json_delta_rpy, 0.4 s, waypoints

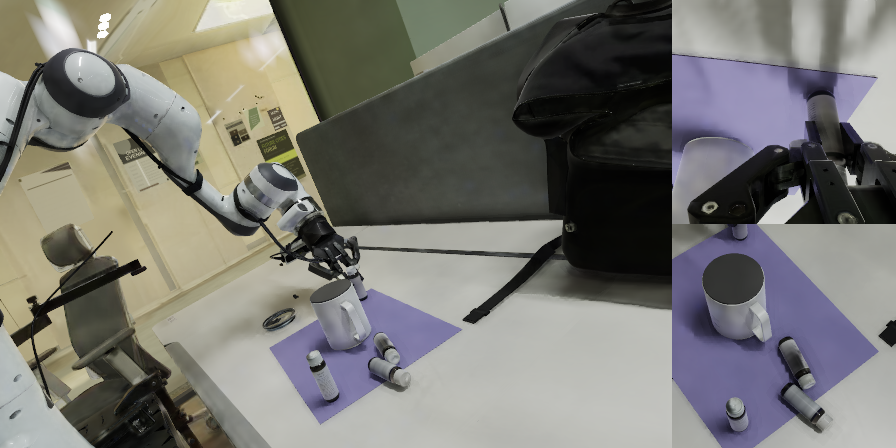R 603 87 48, -3 -58 -81, 100 -6 1, 22. Camera 174 -697 364, 48 85 -20, 76 -52 -38

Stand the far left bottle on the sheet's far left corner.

{"arm": {"position": {"x": -0.3, "y": -4.9, "z": -2.0}, "rotation": {"roll": -1.0, "pitch": 0.4, "yaw": -0.1}, "grip": 0.01}}
